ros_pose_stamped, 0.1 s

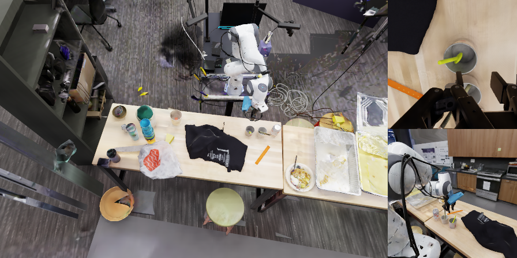R 421 84 211, 12 -3 -99, -96 24 -12, 40. Camera 1412 -373 1897, -47 0 -88, 0 100 0
pose: {position: {x: 0.4210, y: 0.0836, z: 0.2111}, orientation: {x: -0.614, y: 0.787, z: -0.048, w: 0.040}}
gripper: {position: 0.0405}

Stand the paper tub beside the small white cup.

finished: true
